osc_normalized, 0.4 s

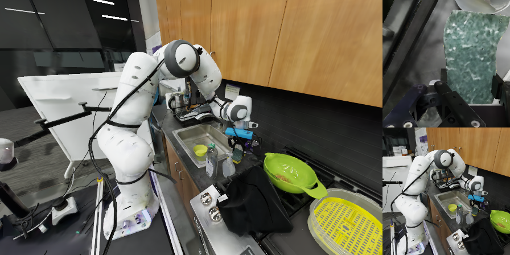R 581 9 220, -12 -15 -98, -45 89 -8, 55. Camera 38 -426 760, 40 78 -47, 88 -48 -4

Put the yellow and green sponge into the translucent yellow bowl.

[0.001, 0.003, 0.002, 0.000, 0.000, 0.000, 0.65]
